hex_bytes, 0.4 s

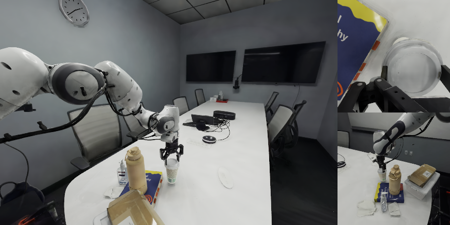R 13 503 701, 0 100 0, 92 1 38, 75. Camera 653, 0 27 96, 100 1 0

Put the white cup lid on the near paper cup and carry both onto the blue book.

8BD69049B7FC8029A424C
